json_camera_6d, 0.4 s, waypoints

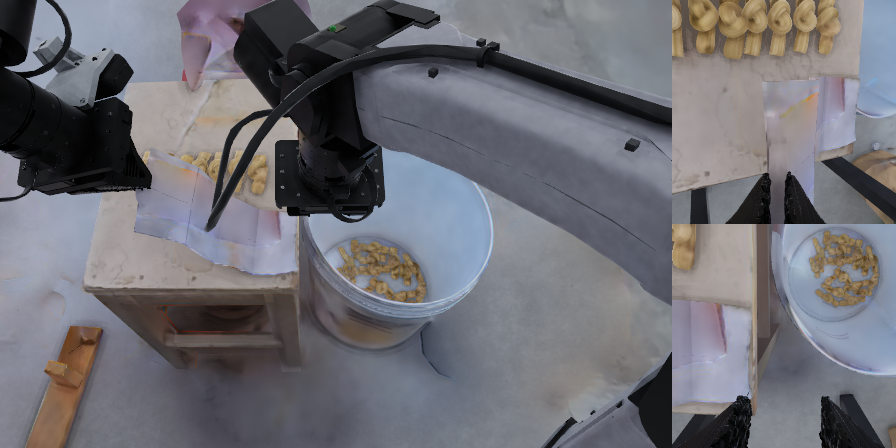R -12 -24 527, -7 29 96, 100 -1 8, 36. L -202 -47 484, 31 26 91, 95 -14 -28, 8. Camera 553, 7 -47 -88
{"right": {"position": [-0.012, -0.024, 0.527], "rotation": [-0.037, -0.958, 0.283, 0.997, -0.015, 0.082], "gripper": 0.036}, "left": {"position": [-0.202, -0.047, 0.484], "rotation": [-0.059, -0.955, 0.292, 0.949, -0.144, -0.280], "gripper": 0.008}}

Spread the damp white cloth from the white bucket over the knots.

{"right": {"position": [-0.011, -0.023, 0.528], "rotation": [-0.035, -0.958, 0.284, 0.997, -0.013, 0.078], "gripper": 0.036}, "left": {"position": [-0.248, -0.026, 0.505], "rotation": [-0.030, -0.961, 0.275, 0.987, -0.071, -0.142], "gripper": 0.000}}
